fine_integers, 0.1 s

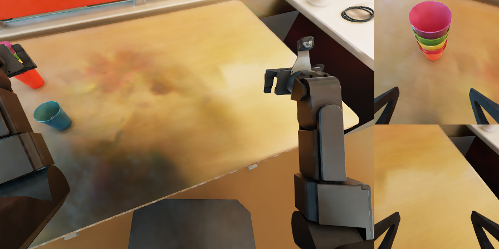R 604 -271 134, 84 -8 -54, -1 -99 14, 99. L 586 543 160, 54 43 -73, 62 -78 0, 98. Base. Camera 217 25 508, 49 0 -87, 1 -100 0
60440,-27066,13377,26476,890,14368,9901,58649,54300,16042,-25620,-8935,-10196,9839,0,0,0

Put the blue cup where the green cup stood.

60441,-27066,13379,26476,877,14361,9901,55147,50914,14398,-25817,-8597,-10228,9976,-2,4,1
